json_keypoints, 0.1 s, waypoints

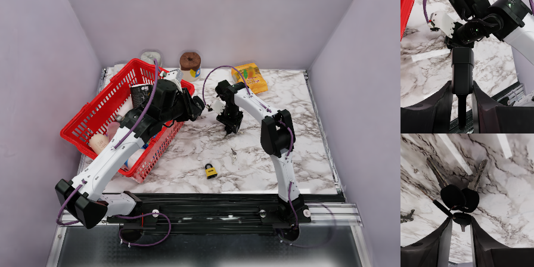R 379 -126 39, -2 -1 -100, 87 -49 -2, 25. L 298 58 309, 67 -55 -49, -23 -79 57, 24. Camera -151 56 973, 47 -2 -88, 0 -100 2
{"right": {"points": [381.9, -125.4, 158.5, 359.2, -115.3, 38.9, 398.9, -137.3, 38.1]}, "left": {"points": [217.2, 124.7, 368.1, 293.2, 41.1, 322.1, 303.2, 75.5, 296.9]}}

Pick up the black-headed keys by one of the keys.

{"right": {"points": [378.1, -130.6, 201.1, 368.4, -115.1, 82.1, 384.4, -127.1, 80.9]}, "left": {"points": [190.3, 101.8, 360.1, 259.7, 16.4, 311.4, 266.6, 31.0, 299.7]}}
